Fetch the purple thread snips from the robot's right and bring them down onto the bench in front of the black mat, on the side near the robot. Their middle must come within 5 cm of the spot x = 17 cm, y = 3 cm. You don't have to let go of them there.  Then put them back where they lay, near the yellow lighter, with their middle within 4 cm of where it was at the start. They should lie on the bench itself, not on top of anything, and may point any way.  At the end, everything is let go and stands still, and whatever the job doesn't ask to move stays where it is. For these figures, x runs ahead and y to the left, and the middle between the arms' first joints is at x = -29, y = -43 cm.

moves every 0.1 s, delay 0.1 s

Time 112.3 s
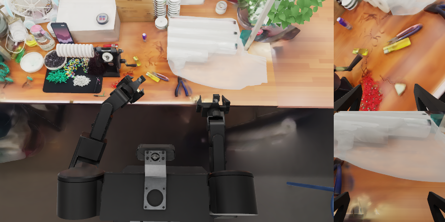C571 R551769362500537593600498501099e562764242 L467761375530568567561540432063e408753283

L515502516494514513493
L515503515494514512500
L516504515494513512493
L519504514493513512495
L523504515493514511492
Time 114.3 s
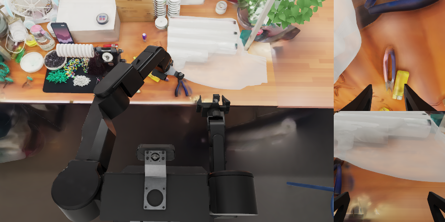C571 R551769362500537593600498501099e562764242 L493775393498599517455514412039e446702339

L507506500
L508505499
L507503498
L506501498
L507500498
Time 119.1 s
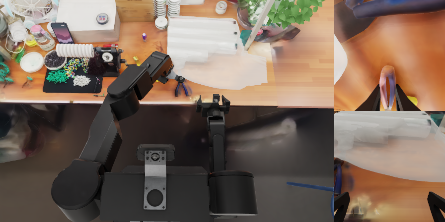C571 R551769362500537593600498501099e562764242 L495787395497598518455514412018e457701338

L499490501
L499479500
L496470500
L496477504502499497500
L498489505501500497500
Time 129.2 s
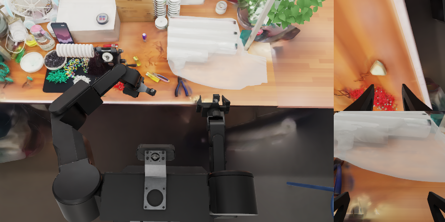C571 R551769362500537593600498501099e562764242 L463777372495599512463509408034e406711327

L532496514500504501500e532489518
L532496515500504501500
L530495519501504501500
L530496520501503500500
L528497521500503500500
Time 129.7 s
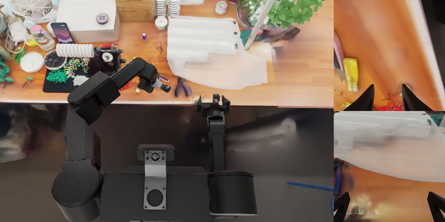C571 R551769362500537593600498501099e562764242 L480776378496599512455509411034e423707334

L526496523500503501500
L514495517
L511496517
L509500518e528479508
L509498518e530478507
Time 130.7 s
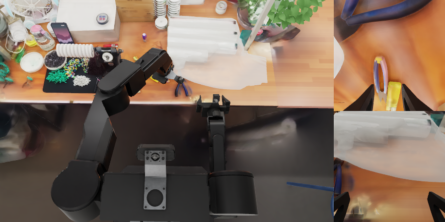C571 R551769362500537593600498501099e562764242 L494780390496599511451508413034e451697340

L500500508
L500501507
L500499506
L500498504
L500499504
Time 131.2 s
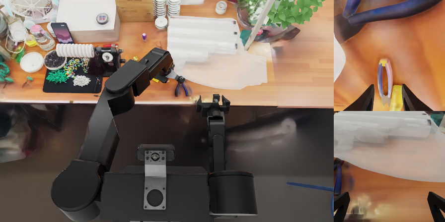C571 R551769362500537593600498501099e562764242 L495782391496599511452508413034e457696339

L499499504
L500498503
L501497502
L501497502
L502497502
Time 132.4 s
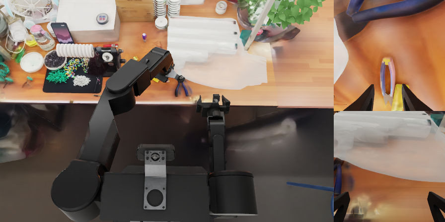C571 R551769362500537593600498501099e562764242 L495782392496599512452508413034e458695339

hold
L498504501
L497509503501500499500
L496507502
L497509498
L499510498500500499500
L498512498
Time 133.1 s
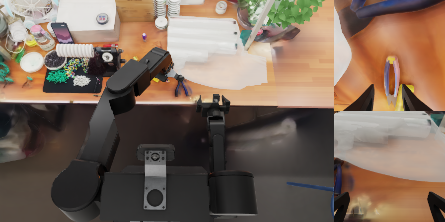C571 R551769362500537593600498501099e562764242 L494783394498599514452511413034e458695339

L498512495
L497513495
L499513496
L500511495
L500510494
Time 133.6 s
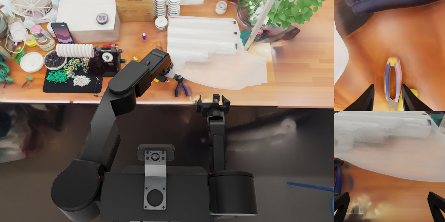C571 R551769362500537593600498501099e562764242 L494785395498599515452512413034e460696339

L500508495
L500507496
L501507496
L501507495
L500506495
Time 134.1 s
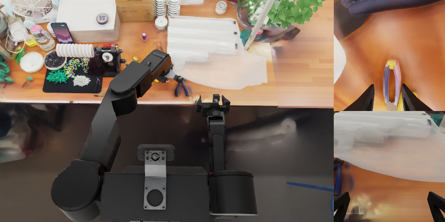C571 R551769362500537593600498501099e562764242 L494786395498599515452512413034e461697339

L500505496
L500503498
L500502498
L500502498
L501503498500501500478
L500503498500501500478
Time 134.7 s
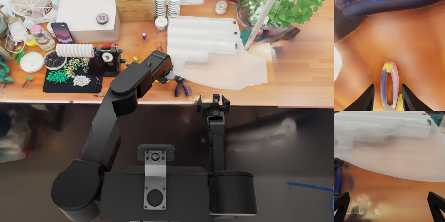C571 R551769362500537593600498501099e562764242 L494787394497599514452511413028e461697338

L499502499500500500490
L499502499
L499502499500500500495
L499502499500500500495
L500496500500500500506
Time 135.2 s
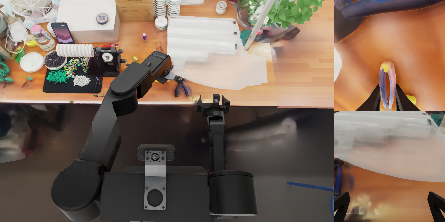C571 R551769362500537593600498501099e562764242 L494787394497599515451512413018e460697338

L500490501
L499479499
L496470499
L495477503
L498485507
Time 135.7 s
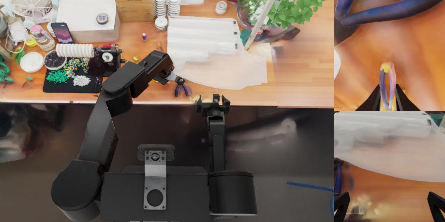C571 R551769362500537593600498501099e562764242 L494783391496599513451510413018e454698339

L501489507
L500489507
L500489507
L500490507
L498492507
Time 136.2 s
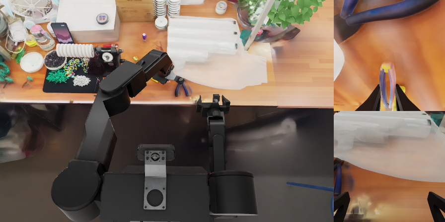C571 R551769362500537593600498501099e562764242 L494782391497599514451511413018e452697340

L498496504
L498499502
L498500501
L498500501
L498500501
L498500501
hold
L495495494
L492491488500498500500
L488494480499498498500
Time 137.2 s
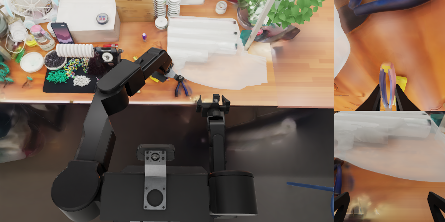C571 R551769362500537593600498501099e562764242 L492778392495599516453512413018e448697340

L487501472498498498500
L485506468498499498500
L481505471499499498500
L477502475500498498500
L475502478500498498500
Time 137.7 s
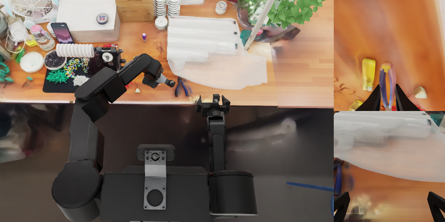C571 R551769362500537593600498501099e562764242 L481776382494599515460511409018e427705336

L474503479499498499500
L472504481499497499500
L471504483500497499500
L469504483499497499500
L470503485499497499500
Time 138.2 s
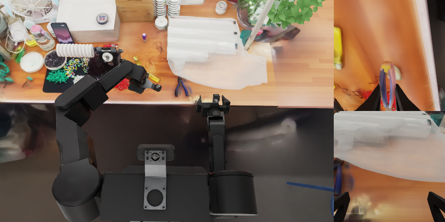C571 R551769362500537593600498501099e562764242 L465776375494599515466512407018e409708329

L470503487499497499500
L470503487499496499500
L468504488499496500500
L468504489499497500500
L468504490499496500500
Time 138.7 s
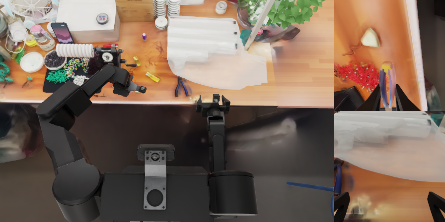C571 R551769362500537593600498501099e562764242 L448775372493599514474512404018e395707322

L467504491499496500500
L467505491499497500500
L466504492499496500500
L466504492499496500500
L466504493500496500500
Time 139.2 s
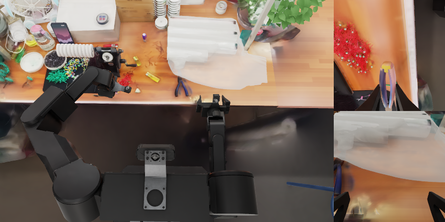C571 R551769362500537593600498501099e562764242 L430775370493599513481512402018e384704314

L466505493499496500500
L466505493499496500500
L465505494499495500500
L463505494499495501500
L460506495498494501500
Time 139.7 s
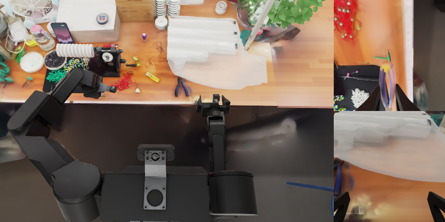C571 R551769362500537593600498501099e562764242 L414775369493599514487513402018e377701308

L462506495498494501500
L461505496499494501500
L462505495499495500500
L460506495499494501500
L464512496498496501500
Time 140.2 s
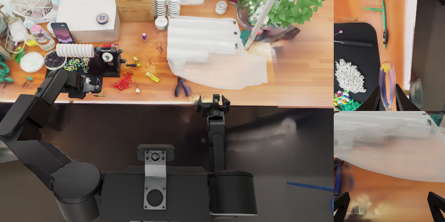C571 R551769362500537593600498501099e562764242 L396775368492599513495513401018e372698303

L472516497
L482515496
L486517495
L490517495
L491517495
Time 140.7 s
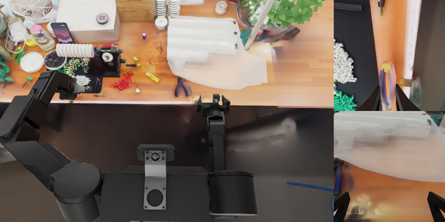C571 R551769362500537593600498501099e562764242 L386780368492599513497513401018e371697302

L495515496
L498515495
L501515496
L501516495
L503517495
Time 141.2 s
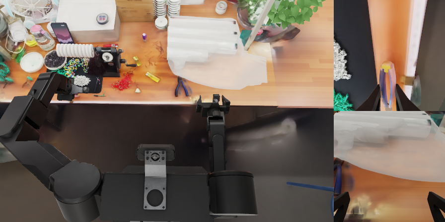C571 R551769362500537593600498501099e562764242 L382783369491599513498513401018e371697302

L506517495
L508516496
L509514497
L509511497
L508510497
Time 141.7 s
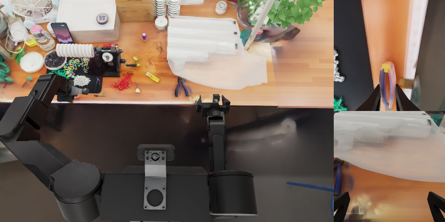C571 R551769362500537593600498501099e562764242 L381785368491599513498513401018e371698302

L509510497
L508510497
L507508498
L503504499
L502503499
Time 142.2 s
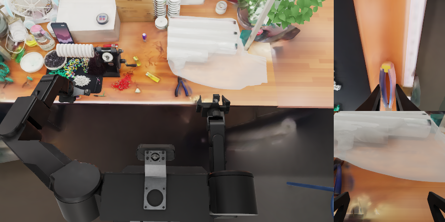C571 R551769362500537593600498501099e562764242 L382787368491599512497511401018e372699303

L502503499
L502503499
L503495499
L504488499
L509480501
L512473504502502499500
L519472505503504499500
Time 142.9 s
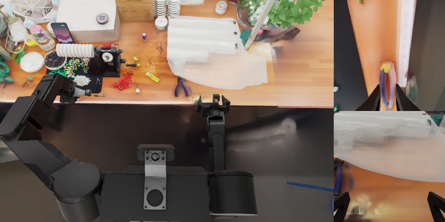C571 R551769362500537593600498501099e562764242 L385785366490599509497508400018e372699303

L522471505503504499500
L526477505503505499500
L530484506504505500500
L535489505503505499500
L542493505502507498500
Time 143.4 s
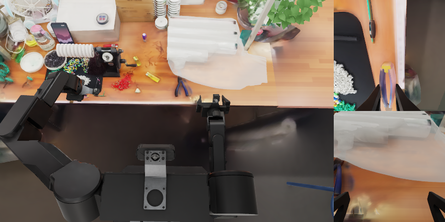C571 R551769362500537593600498501099e562764242 L396778366489599510491509401018e372699303

L545494506502507498500
L543495505502507498500
L541495504501507498500
L541495503501506499500
L541496503501506499500
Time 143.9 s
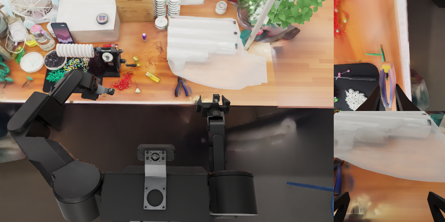C571 R551769362500537593600498501099e562764242 L415777368492599512483511402018e378702308

L542496502501507498500
L540495504501507499500
L540494505501506499500
L541493507502506499500
L540493507502506499500
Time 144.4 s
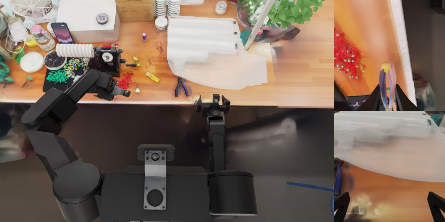C571 R551769362500537593600498501099e562764242 L433779368493599512475510404018e386706315

L539493507501506499500
L538493508501506499500
L538493509502506499500
L535494509501505499500
L533495510501504500500
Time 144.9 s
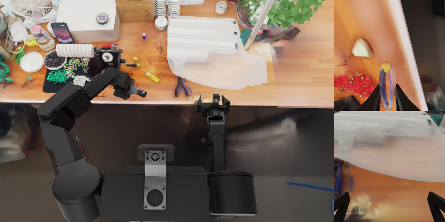C571 R551769362500537593600498501099e562764242 L452778370496599514465511407018e397709322

L534494512501504500500
L534494513501505500500
L534494514502505500500
L532495516502504500500
L532495516501504500500
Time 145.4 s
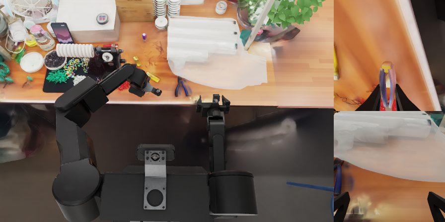C571 R551769362500537593600498501099e562764242 L470778374497599515458512410018e412709330

L530495518501504500500
L530494520501504500500
L528494523501504501500
L527494525501504501500
L524497527
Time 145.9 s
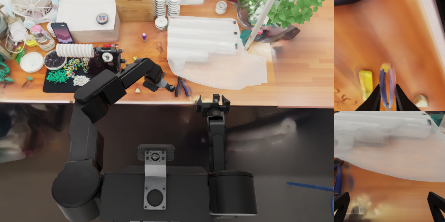C571 R551769362500537593600498501099e562764242 L485778380499599515450513414018e427707336

L518500528
L507500519501498502500
L502503516501497502500
L501508516
L501506515
